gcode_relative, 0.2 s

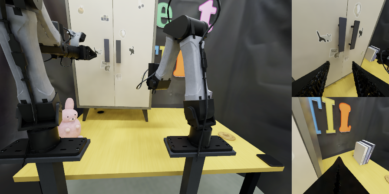R 456 -200 363, 87 -49 -1, -49 -87 0, 0. L 406 226 491, 86 -51 -4, -51 -86 2, 56. Camera -307 -13 447, 96 -11 -26, -10 -99 5

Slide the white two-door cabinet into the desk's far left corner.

M2
